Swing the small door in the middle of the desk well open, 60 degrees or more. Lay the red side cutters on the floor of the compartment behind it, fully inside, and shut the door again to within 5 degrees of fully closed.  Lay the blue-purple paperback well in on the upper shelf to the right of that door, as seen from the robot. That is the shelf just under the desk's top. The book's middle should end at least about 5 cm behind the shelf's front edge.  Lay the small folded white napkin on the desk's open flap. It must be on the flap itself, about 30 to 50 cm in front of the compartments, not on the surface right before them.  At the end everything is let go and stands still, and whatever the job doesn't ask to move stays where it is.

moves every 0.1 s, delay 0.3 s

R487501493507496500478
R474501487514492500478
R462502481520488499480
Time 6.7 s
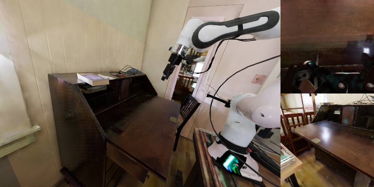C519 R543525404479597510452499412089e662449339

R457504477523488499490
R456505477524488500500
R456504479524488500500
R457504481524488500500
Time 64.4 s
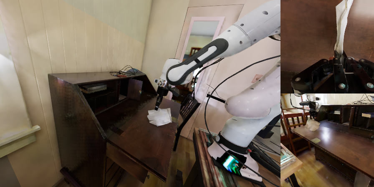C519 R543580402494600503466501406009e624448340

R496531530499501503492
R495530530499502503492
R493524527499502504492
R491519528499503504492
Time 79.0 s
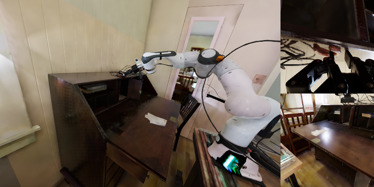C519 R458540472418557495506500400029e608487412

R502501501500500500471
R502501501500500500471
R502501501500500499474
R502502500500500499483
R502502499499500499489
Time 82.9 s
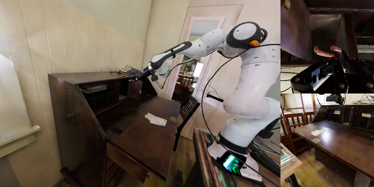C519 R495547462435570530458499409011e618457385

R491538501501504502490
R490531499501503502490
R484532499501501503490
R479531501501501504490
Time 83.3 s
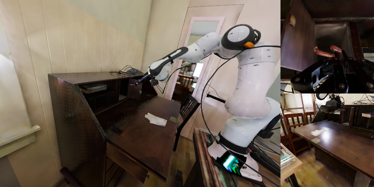C519 R497558464438571534453500412011e615460388

R476533505502501504490
R476525504502500504490
R472526505502499505490
R468527507502499506490
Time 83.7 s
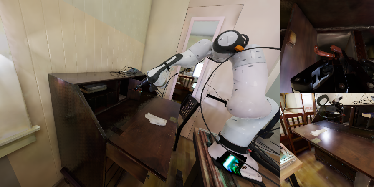C519 R497570466439571536450501413011e610466394

R466531510502499506490
R470523508502498505490
R464522510503498505490
R459519512504498506490
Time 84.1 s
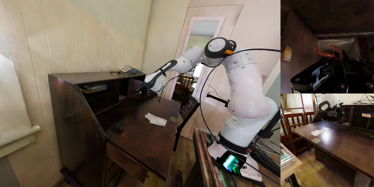C519 R493580468439570536449500414011e605474400

R457516513504498506490
R451514515504498507490
R447512518505498507490
R453506515504498507490
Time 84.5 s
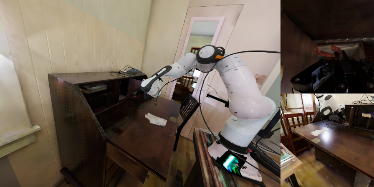C519 R487589472437569537449500414011e600484405

R450503516504498507490
R447501518504498507490
R456498514503498506490
R453499515503498505490
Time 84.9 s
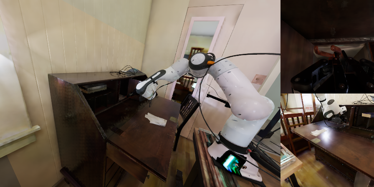C519 R477594476435566538450500414011e594494407

R450501516503498505490
R457500513502499505490
R457501513502499506490
R460503513501500506490
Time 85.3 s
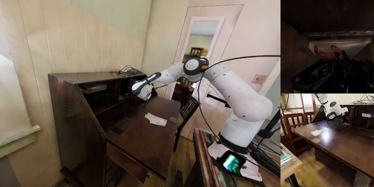C519 R468595481433563539450501413011e588503406

R462504514500500505490
R466505513500501505490
R470506511499501505490
R474506508499502505490
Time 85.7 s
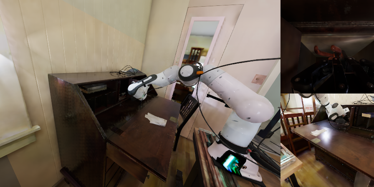C519 R458596485431560540452503413011e582512404

R479505507498502505490
R483505506498502504490
R485505505498502504490
R487505505497502504490
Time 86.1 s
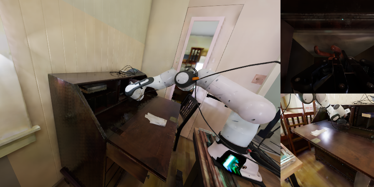C519 R452598487430559541452504412011e578521402

R487505504497502504490
R488505504497502504490
R491503503497502504490
R493502502497502503490
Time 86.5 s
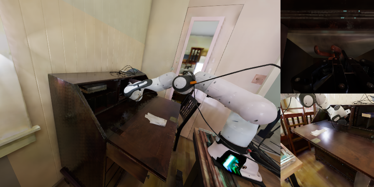C519 R450600488430559541452504412011e577527400

R495501501497502503490
R496500501497502503490
R496500500497502503490
R497501500497502503490
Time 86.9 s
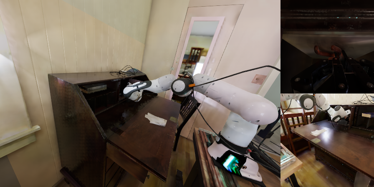C519 R448601489430558541452504412011e576530399

R497501500497502503490
R498501500
hold
hold
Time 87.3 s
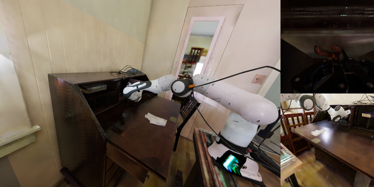C519 R448601489429558541451502413011e576532399

hold
hold
hold
hold
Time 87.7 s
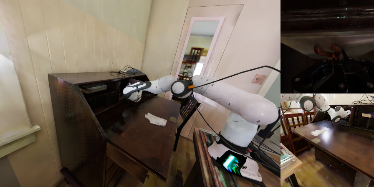C519 R447601489429557541450500413011e576533399

hold
hold
hold
hold
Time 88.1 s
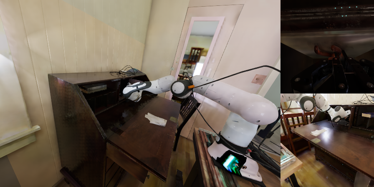C519 R447601489429557541450499413011e576533399

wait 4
R501501499501499499514
R501501499501499499512
R501501499500499499512
hold
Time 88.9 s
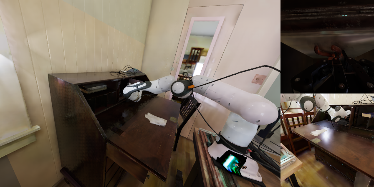C519 R447601489429557541450499413011e576533399

hold
R501501499
R501501499
hold
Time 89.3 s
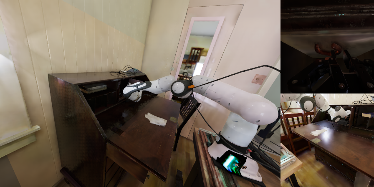C519 R447601489429557541451500413023e576533399

hold
hold
hold
hold
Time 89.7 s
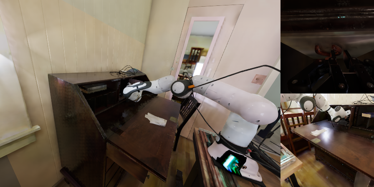C519 R448601489429557540451500413023e576533399

hold
R507490496
R515480492
R527478486
R538479481
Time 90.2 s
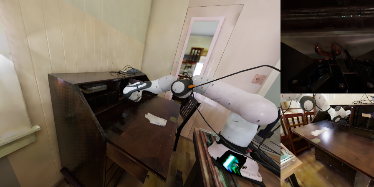C519 R448601489429558540451500413023e577530400

R547484477
R540491480
R543494480
R546494480
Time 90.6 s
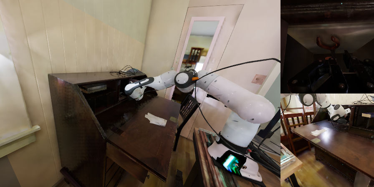C519 R454594486428556540451499413023e581518404

R550494479
R543495485
R544492487500504498500
R545488488500505498500
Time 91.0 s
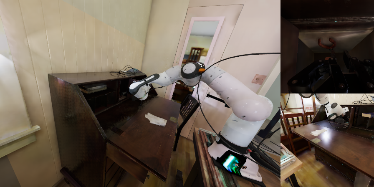C519 R464592480428557539452499412023e590506409

R548484487499506497500
R540486491498506498500
R542483494497508498500
R543479495496510498500
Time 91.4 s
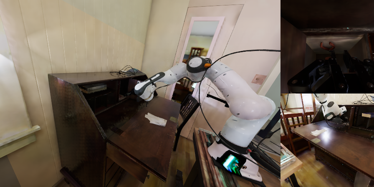C519 R475590474429559539453501412023e597496411

R545477495495511497500e511454474
R537478497496510498500e508460475
R547472495495512496500
R556466493494514495500
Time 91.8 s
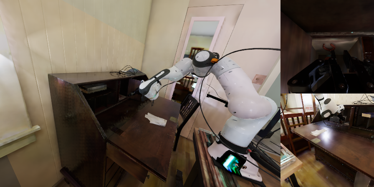C519 R485586470433562540450502413023e602486408

R545471496494513496500
R530476499496510498500
R515484503497508500500
R505491507497507502500
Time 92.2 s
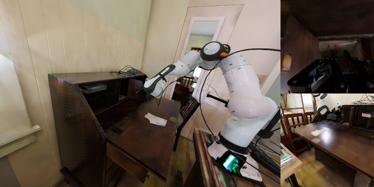C519 R498579466439567542445502417023e606474400

R500496509497506502500
R497496511498506503500
R496495510499505503500
R493494508499503502500
